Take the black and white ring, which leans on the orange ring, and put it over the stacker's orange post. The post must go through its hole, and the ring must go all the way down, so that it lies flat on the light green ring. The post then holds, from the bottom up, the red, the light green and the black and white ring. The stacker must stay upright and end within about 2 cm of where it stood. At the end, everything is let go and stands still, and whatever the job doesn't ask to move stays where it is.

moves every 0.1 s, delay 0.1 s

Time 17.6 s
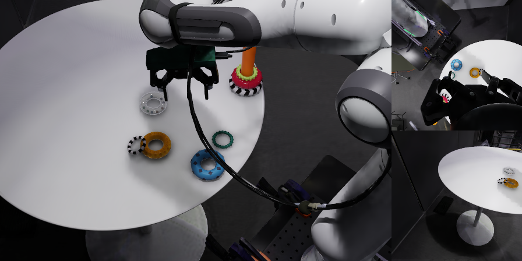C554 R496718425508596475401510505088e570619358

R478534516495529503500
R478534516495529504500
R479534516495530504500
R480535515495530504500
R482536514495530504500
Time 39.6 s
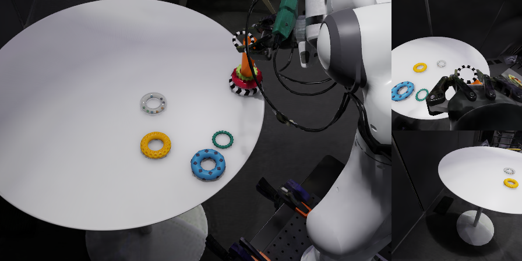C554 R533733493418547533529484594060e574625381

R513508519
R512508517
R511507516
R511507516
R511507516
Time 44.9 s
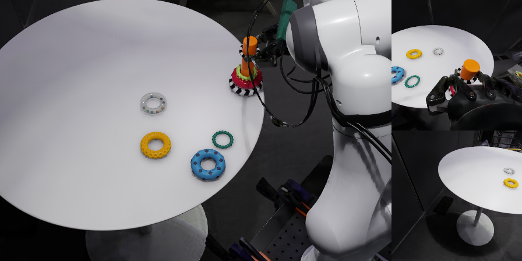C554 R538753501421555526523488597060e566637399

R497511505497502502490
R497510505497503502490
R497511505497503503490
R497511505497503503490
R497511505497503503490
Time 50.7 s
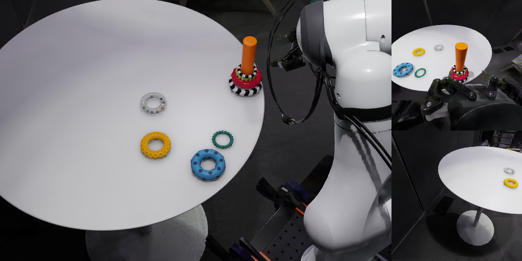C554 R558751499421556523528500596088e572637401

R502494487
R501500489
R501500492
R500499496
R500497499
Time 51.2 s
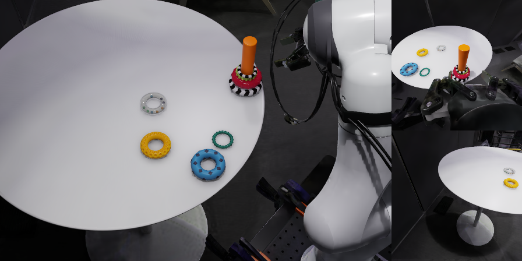C554 R559750496420557521527501596088e573635398

R500498500
hold
hold
hold
hold
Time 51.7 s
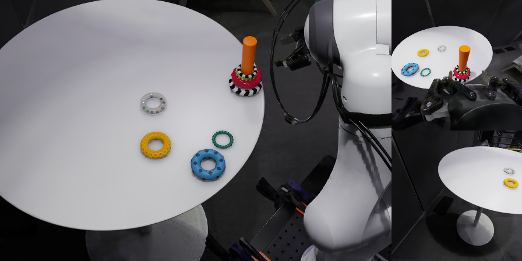C554 R558749496420556521527501596088e574634397

hold
hold
hold
hold
hold
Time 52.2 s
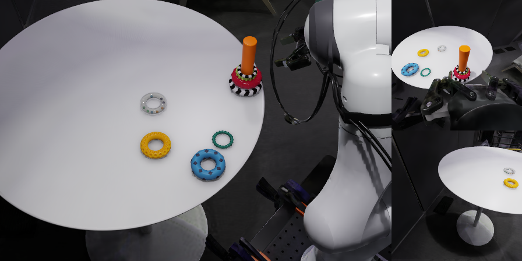C554 R558749496420556521527501596088e574634397

hold
hold
hold
hold
hold
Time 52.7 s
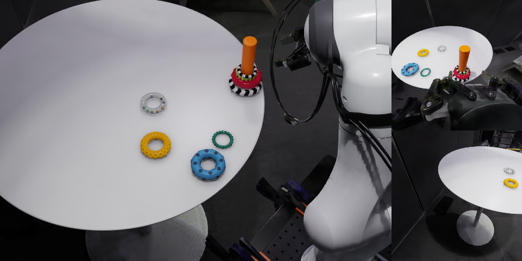C554 R558749496420556521527501596088e573634397

done
